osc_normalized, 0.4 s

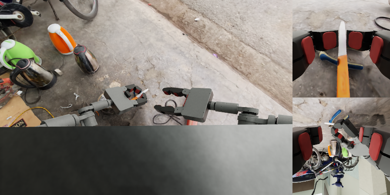R 485 -102 175, 36 74 -57, -90 44 1, 106. L 598 17 48, 49 -67 -56, -83 -56 -5, 2. Base. Camera 139 1 979, 41 -1 -91, -1 -100 0

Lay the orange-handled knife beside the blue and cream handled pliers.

[0.000, 0.000, 0.000, 0.000, 0.000, 0.000, -1.00, 0.000, 0.000, 0.000, 0.000, 0.000, 0.000, 0.22, 0.000, 0.000, 0.000]
